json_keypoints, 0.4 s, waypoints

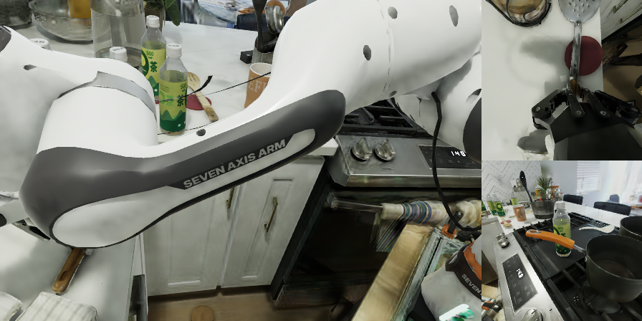R 541 535 14, 11 -14 -98, -76 -64 0, 21. Camera 210 625 461, 44 -64 -63, -74 -66 15
{"arm": {"points": [528.0, 551.2, 132.3, 556.9, 547.9, 14.1, 525.6, 521.5, 14.3]}}

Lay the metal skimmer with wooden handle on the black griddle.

{"arm": {"points": [526.7, 547.7, 133.0, 548.4, 537.2, 15.0, 532.7, 524.1, 15.1]}}
